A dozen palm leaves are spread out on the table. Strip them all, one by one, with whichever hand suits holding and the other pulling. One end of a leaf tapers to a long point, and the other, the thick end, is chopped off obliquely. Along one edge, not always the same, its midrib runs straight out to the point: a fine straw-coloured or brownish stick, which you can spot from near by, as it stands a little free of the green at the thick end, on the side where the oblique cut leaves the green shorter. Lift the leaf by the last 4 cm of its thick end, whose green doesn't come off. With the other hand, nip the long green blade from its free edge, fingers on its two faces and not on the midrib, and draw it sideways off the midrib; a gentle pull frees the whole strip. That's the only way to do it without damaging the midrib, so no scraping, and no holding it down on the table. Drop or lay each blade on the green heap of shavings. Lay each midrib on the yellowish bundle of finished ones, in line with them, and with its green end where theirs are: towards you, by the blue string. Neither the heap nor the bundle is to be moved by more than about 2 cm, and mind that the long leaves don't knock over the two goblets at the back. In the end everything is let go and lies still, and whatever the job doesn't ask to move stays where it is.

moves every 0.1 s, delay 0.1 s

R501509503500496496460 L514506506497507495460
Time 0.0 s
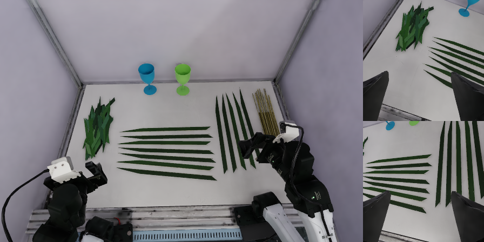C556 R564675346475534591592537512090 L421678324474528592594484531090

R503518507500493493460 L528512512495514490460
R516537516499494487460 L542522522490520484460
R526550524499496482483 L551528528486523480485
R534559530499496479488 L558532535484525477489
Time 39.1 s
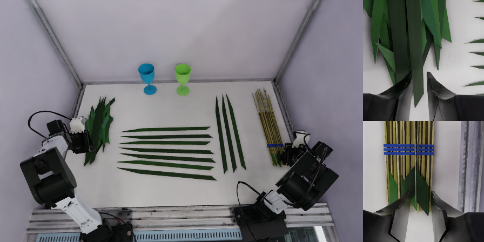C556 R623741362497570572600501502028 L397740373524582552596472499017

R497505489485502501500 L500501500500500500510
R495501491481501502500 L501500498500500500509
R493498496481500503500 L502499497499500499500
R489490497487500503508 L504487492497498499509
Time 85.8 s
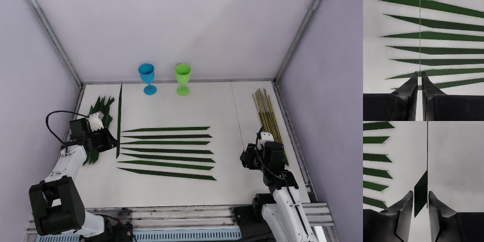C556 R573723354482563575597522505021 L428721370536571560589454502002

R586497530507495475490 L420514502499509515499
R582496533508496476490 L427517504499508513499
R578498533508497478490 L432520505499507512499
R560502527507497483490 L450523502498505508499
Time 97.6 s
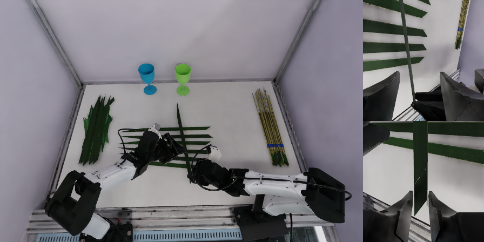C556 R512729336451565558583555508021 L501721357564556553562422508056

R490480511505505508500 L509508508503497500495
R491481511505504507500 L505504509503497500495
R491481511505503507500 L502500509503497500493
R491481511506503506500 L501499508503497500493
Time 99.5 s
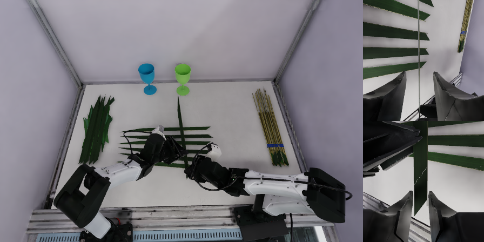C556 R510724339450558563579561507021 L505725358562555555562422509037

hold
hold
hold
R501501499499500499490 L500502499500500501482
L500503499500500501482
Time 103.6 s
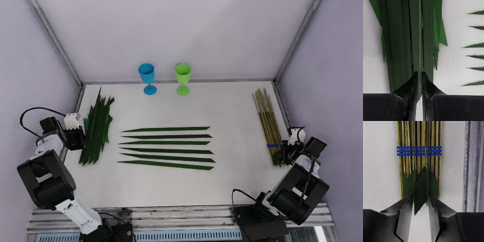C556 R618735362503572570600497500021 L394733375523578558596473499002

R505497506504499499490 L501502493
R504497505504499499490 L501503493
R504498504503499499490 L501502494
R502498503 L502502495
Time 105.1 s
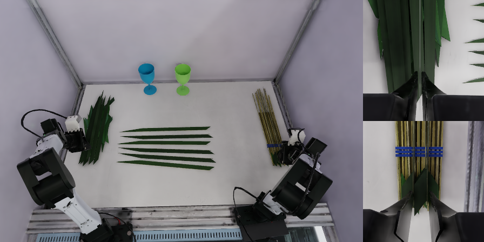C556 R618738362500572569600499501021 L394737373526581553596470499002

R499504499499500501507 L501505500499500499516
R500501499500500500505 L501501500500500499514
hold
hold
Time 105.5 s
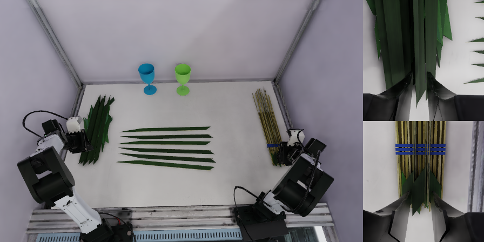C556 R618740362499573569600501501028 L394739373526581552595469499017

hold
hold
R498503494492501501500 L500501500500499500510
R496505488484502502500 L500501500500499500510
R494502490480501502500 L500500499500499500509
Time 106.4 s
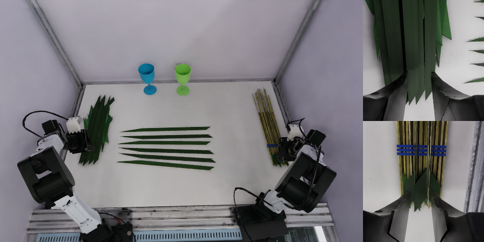C556 R617737363496581558600502504032 L395739372527581551595468500033

R450480484499474499500 L510458489497491504500
R438481486503467499500 L518447484497488508500
R429488484503464501500 L523441481497485512500
R423499480502462503500 L532447474495484512500
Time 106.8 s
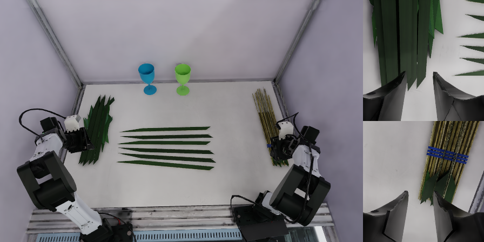C556 R607731362488580558597498523035 L396732370524583550595469505036

R421505478501462504500 L537461465492482511500
R422507479501463504500 L538473458489479511500
R422507481502464504500 L537479455488478511500
R422508484503464504500 L536479455488477512500
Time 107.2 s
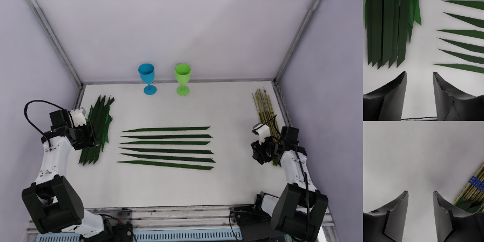C556 R582729360463576553578495562035 L410714365508585552597482516036

R422509486504464504500 L533479455489476513500
R421510489505465505500 L533480455489476514500
R418512490505465506500 L532479456490476514500
R422517489503469505500 L529476462492478514500
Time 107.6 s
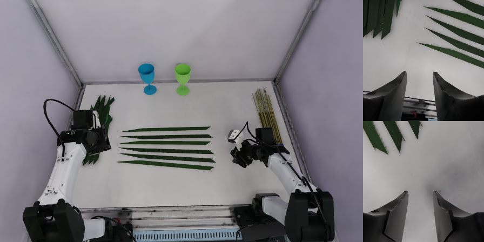C556 R557731357442573537547493588035 L425707354494590544595493529036

R426520488501472505500 L525472469496480514500
R442519489500480504500 L518474476499483512500
R454518489498486503500 L513480481499487510500
R471512491498493502500 L505486487500490508500
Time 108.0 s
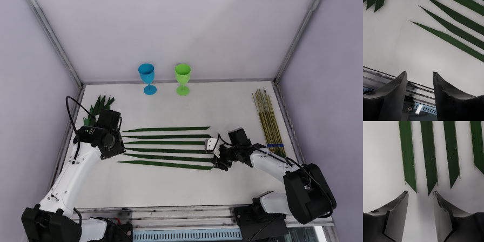C556 R537737353432571518519493598035 L437701348483591538593501537036

R481509492497496501500 L500490493500493508500
R490505494 L496494496500494507500
R495503495 L493496498501495507500
R496502495 L492496499501496506500
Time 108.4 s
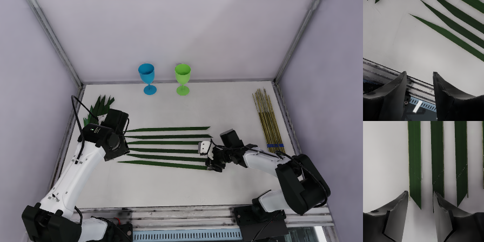C556 R530740352430571512512494599035 L441698345479591536591504542036

R497501495 L492496499502497506500
R497501495 L492496499502497506500
R497502494 L492496499502497506500
R498502495 L493496499502498505500
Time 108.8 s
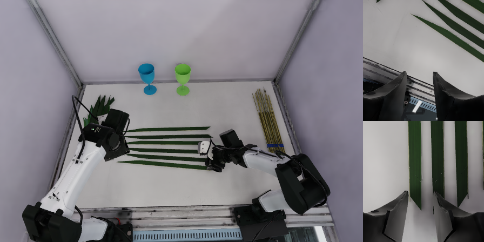C556 R530740352430570512512495599035 L440698345478591536590505543036

R499501497 L495496500501498504500
R501502498 L496497500
R501501499 L498497500
hold
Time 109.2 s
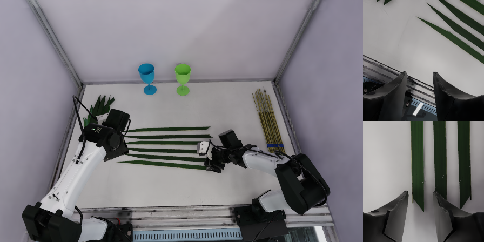C556 R529740351430570511512496599035 L439698345473589536589509545036

hold
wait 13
R501506497498500499500
R501510494497499498500
R501512494496499497500
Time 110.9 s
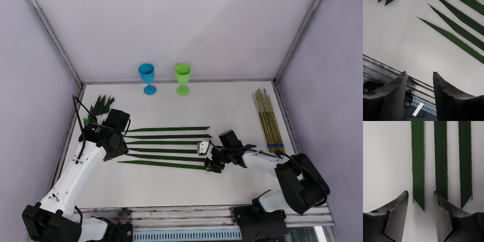C556 R530741351430571510512497599035 L438697345473589536589509545036

R501512494496499498500
R501509495497500498500
R502507497
R501506497498500499500
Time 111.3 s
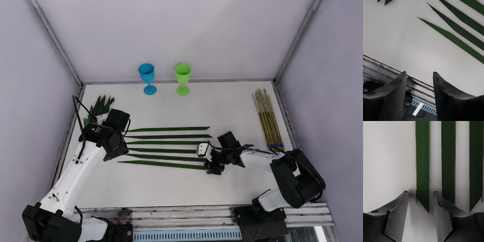C556 R530744349432573507511501599035 L439697345473589536589509545036

R502507497498500498500
R502509496497500498500
R502509496497500498500
R502509496497500498495
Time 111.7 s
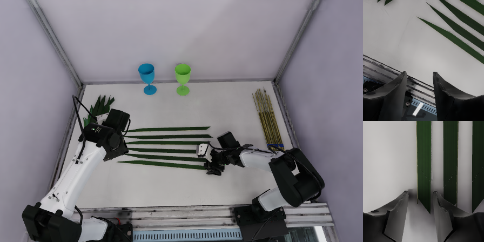C556 R530745349432573506511502599035 L439697345473589536589509545036

R503509496497500498495
R504509495497500497493
R505509493496500497493
R505509493496501497493
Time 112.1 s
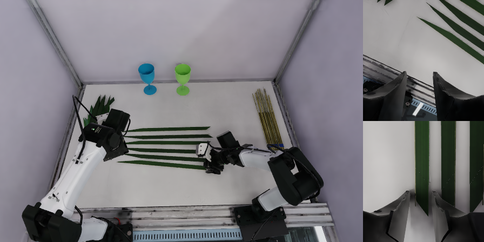C556 R529745350431573506511501599029 L439697345473589536589509545036

R506509492496501497493
R506509492496501496493
R506509491496501496493
R507509491495501496493
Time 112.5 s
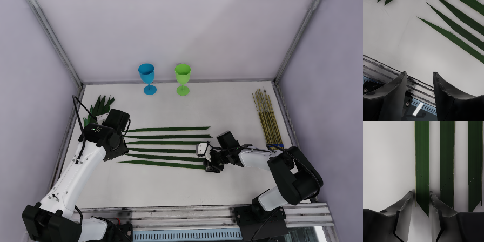C556 R529745350431572507511501599022 L439697345473589536589509545036

R507508491496501496495
R506508491496501496495
R506497493498501502506 L503501501501497500521
R505486496500501507500 L507503501501494500521
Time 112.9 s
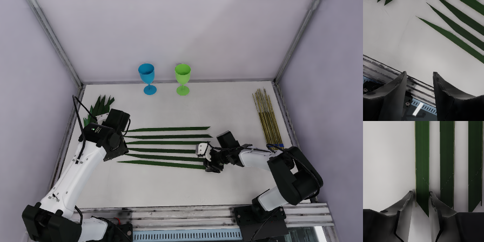C556 R529745350431572507511501599021 L439697345473589536589509545036

R505477502505513505500 L513504501501490500515
R503468509510526502500 L517506502500488501500
R490456515521534499500 L520507503499486503500
R480449519530538496500 L521508503498484504500
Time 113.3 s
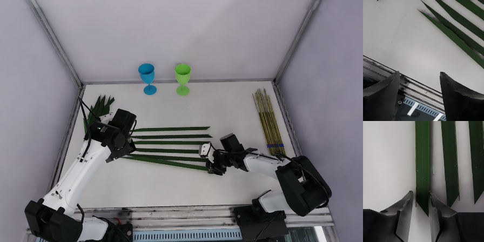C556 R532743347432572511518502598021 L443698345474589536588506548056

R472450518535536495500 L522507502498483504500
R473452520537536494500 L521506502498483504500
R472454520539534492500 L521505501498483504500
R468449520541532491500 L521505501498483505500
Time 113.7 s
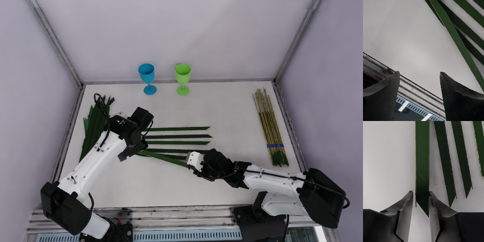C556 R521734343446572544534471590021 L454699347469590531581508558056

R467451514542528489500 L521506501498483505500
R470455509542525486500 L521507500498483506500
R474459505542521484500 L520509500498484506500
R476461502542517483500 L520509500498484506500
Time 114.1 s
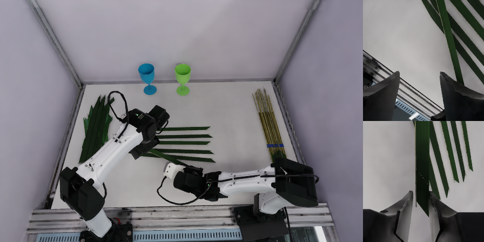C556 R509728342464563569535441572021 L463700350466590528574508566056

R478463499542514482500 L520513501499485505500
R478464497541511481500 L520515502499486505500
R480467495539508483500 L516521501499489505500
R482469494536505484500 L513525500498491505500
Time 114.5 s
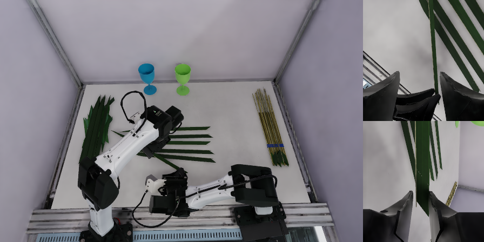C556 R499726338482544588520414547021 L473703352463590524566508575056

R487472495530503489500 L506526498498493504500
R488474496525502493500 L502525498499495503500
R491475498519501498500 L498527496499497503500
R492476499515500502500 L495532493498498504500
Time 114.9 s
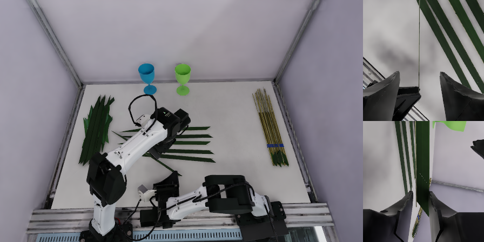C556 R493726335490525596500403525021 L478709353461589522561508579056

R494476500512500504500 L493531490497499504500
R494477501511500506500 L492526490497499504500
R494478501510500506500 L492519491498499504495
R494479501509500506500 L491513490497499504495
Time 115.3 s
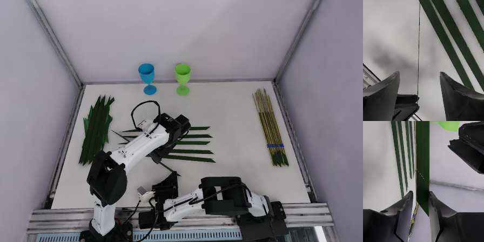C556 R492725335491521597498402521021 L478717352459589520561510579056

R494479501509500506500 L491509491498499504493
R494480501508500506500 L491507491497499504493
R494481501508500506500 L491506491497499504493
R496484501506500505500 L491505491497499504493
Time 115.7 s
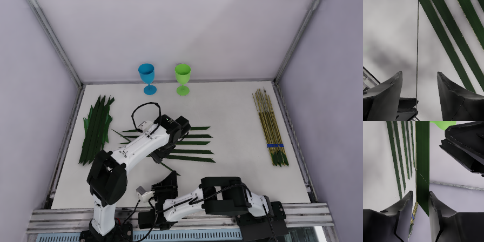C556 R492724335491519598499402519021 L478718352459589520561510579048

R498488500505500504500 L491505491497499504493
R499492500503500503500 L491505491497499504493
R499494500501500503500 L491505491498499504500
R499497500 L493503493498500503500
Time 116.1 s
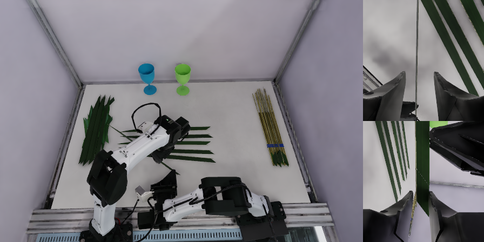C556 R491721335490512599501401512021 L477720351458589519560511579038

R499498500 L495500495
L497497498
L497496499
L498496500
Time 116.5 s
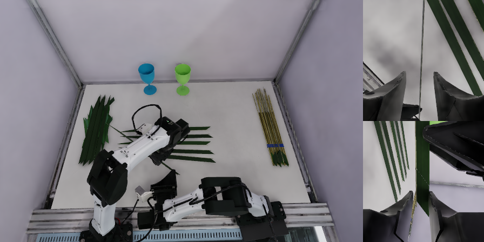C556 R491721335490512599501401512021 L476721349457588517560514579037

L498497500
L499497501
L499497501
L500498501
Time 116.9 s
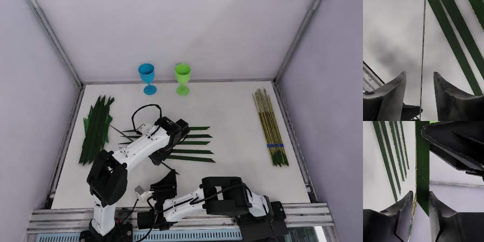C556 R491720335490512599503401512021 L476720349456588517560514579037

hold
hold
hold
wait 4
R500502500499500500490 L501500502501500500481
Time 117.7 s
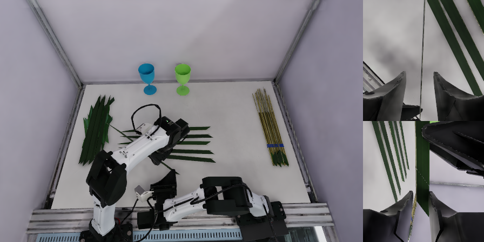C556 R491720335490512599503401512021 L475720349456588518560514579037

L503500503501500500481
L502500503501500500468
L502500503501500500481
L503500503500500500490
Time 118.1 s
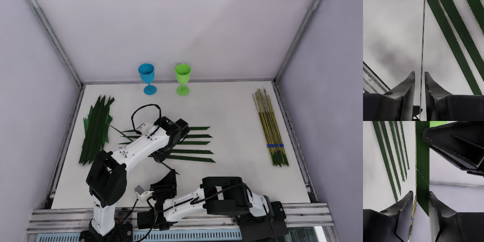C556 R491720335490512599503401512021 L475720350456588518560514579011

L502500502
L502500502
L502500502
L500495501
L498490499498500501499
L499481504499500501499
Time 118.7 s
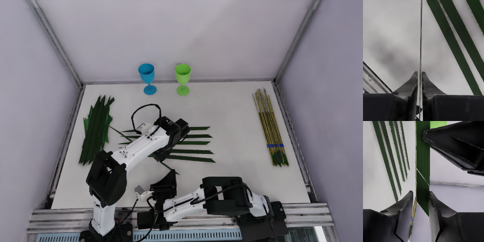C556 R491720335490512599504401513021 L475719350456588518560514579002

R501502500 L501474508500501500499
R513507505496503503490 L495480517504507499499
R525508509492505507490 L486492524507513499499
R545506518490508512490 L470503526508518500499
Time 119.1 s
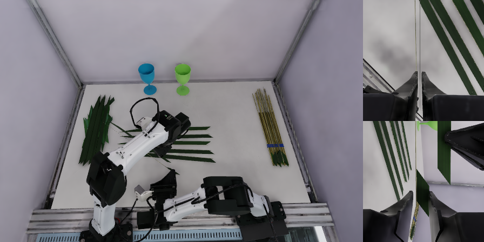C556 R491720335489514598507401515021 L476712352458588522562510578002

R561502525487511516490 L460501529511520499499
R572498532486514521490 L456495529514521498499
R574498534485514526490 L457493530515522497499
R577502531485512525490 L460496529514523497499
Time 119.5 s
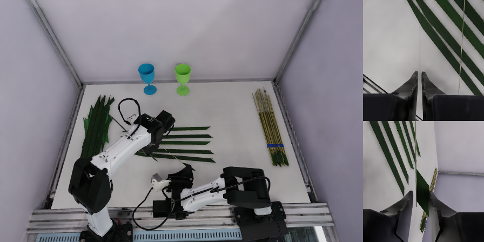C556 R507721340496524597518405525021 L465713356461587530572508569002

R578505529484510523490 L462500528513524497499
R576507526484508520490 L465502527512525495499
R575509524483505518490 L468503525511526494499
R573511522483503519490 L469501526511527492499
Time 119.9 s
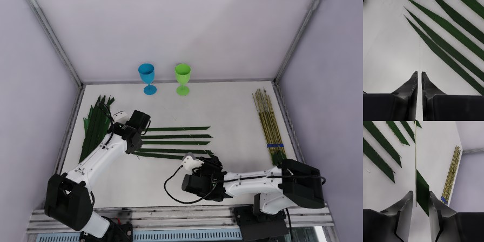C556 R538720350502541591551421534021 L447713361469584544583501555002

R570512520484501520490 L469501526512529491499
R562511519487499520490 L468503525512530491499
R553511517489497519490 L467504523513531490499
R544511515491494517490 L467505522513531490499
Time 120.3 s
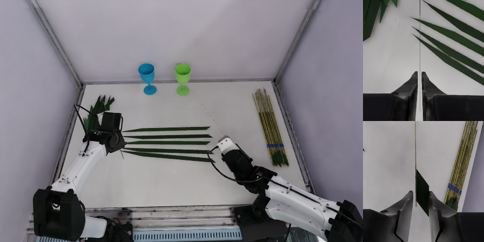C556 R562719357502550586573440533021 L434715363482584551590494542002

R538511514492493516490 L467506521513531490499
R538512514493493517490 L467508520512530490499
R540510515496493518490 L467512520511530490499
R552509517497498521490 L467521520509528490499
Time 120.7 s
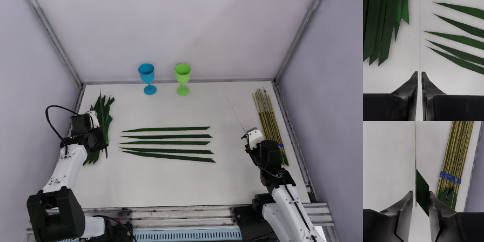C556 R586721360503557582588459525021 L417718366500582557596484523002

R563504520500502522490 L466523521509527491499
R570504520502507521490 L468518526510522493499
R574507518503510517490 L469515529511518494499
R557511514504508512490 L478513527510513496499
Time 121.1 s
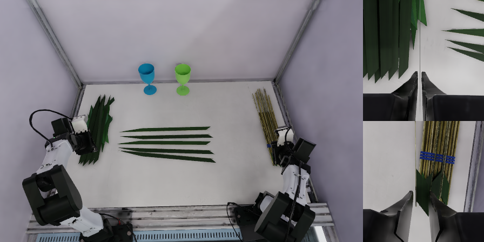C556 R610729360502566575598485511021 L404728367516584553596475509002

R544511512504506507490 L485512525509510496499
R525510510504502503490 L493507521509507497499
R514509508503500501490 L496502521509506498499
R509504507504499500490 L497497519510505498499
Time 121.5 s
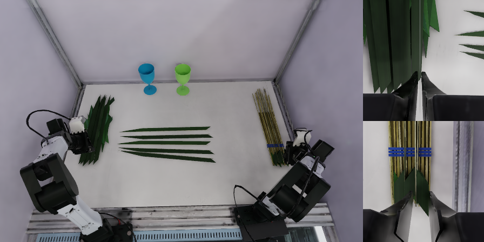C556 R622734361503568573600495501021 L400734369521584551596473505002

R507500507504498499490 L498495518510504498499
R505500506504498500490 L498495518510504498499
R504500505503498500490 L498495517509504498499
R503501505503498500490 L498495516509504498499
